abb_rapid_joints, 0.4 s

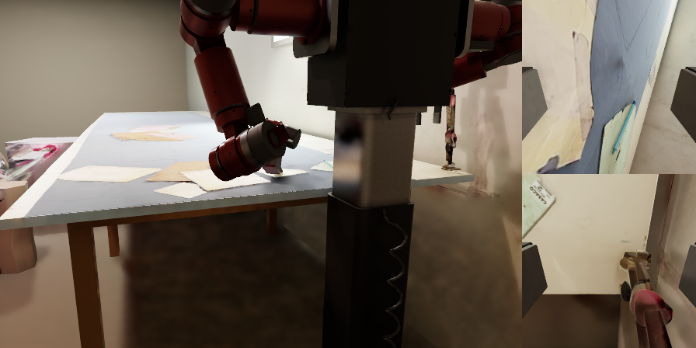R joints 155 -123 117 116 87 140 -76, 298 -434 169, -3 -3 -100, 3 -100 3, 78. L joints -65 -100 144 -108 43 39 -108, 387 94 50, 73 -49 -47, 38 -26 88, 77. Camera -811 572 273, 92 -32 -21, -32 -95 0
T_ROB_R: MoveAbsJ [155.4,-123.1,117.3,116.4,86.7,140.2,-75.9], vmax, fine, tool0;
T_ROB_R: g_MoveTo 78.0;
T_ROB_L: MoveAbsJ [-64.5,-100.3,144.1,-108.2,42.9,38.7,-108.0], vmax, fine, tool0;
T_ROB_L: g_MoveTo 77.2;

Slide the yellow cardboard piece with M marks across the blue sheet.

T_ROB_R: g_MoveTo 76.8;
T_ROB_L: MoveAbsJ [-61.9,-99.3,146.0,-109.3,46.4,38.5,-110.1], vmax, fine, tool0;
T_ROB_L: g_MoveTo 77.8;
